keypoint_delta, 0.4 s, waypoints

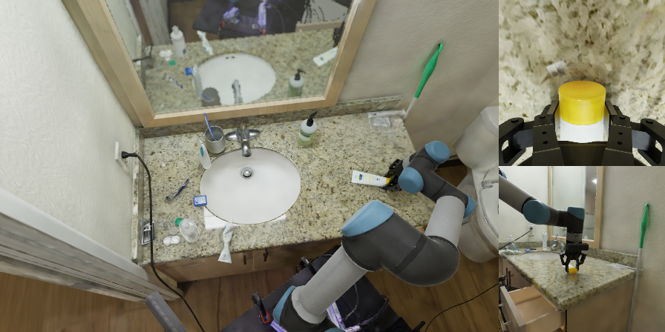R 560 1190 530, -20 98 6, -26 0 -97, 41. Camera 1213, 0 89 45, 100 0 0

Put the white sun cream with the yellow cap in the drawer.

R500465499489500463510500540
